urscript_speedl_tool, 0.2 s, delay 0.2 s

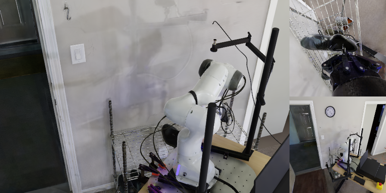R 407 1612 1710, -1 100 5, -1 5 -100, 6. Camera 1397, 0 61 79, 100 0 0

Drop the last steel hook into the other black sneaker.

speedl(in_tool([0.000, 0.000, 0.000, -0.01, 0.02, 0.00]), a=5)
rq_move(254)
